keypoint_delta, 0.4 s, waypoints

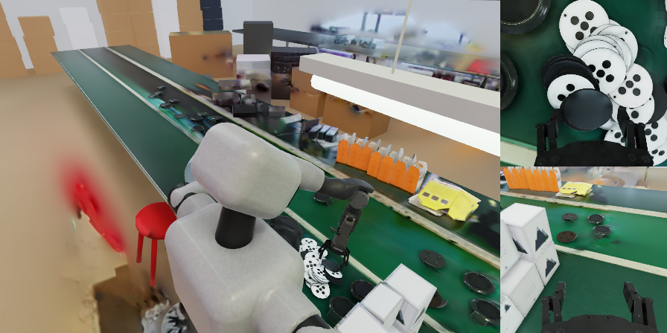R 436 643 196, 54 28 80, 83 1 -56, 72. L 292 837 712, -28 93 -24, -85 -13 51, 71. Camera 868, 0 52 85, 100 0 0

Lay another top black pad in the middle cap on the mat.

L498507496495498500503499496
